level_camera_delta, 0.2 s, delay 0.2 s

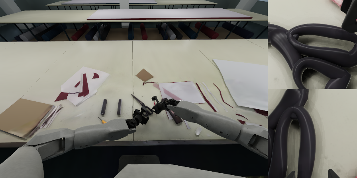R 173 731 349, -48 85 23, 72 23 66, 29. L 83 733 306, 49 59 64, 79 1 -61, 85. Base. Head 0 51. Camera 772, 0 78 63, 100 0 0

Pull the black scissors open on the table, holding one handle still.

R488520506499500500501 L511518511500500500501 B500500500
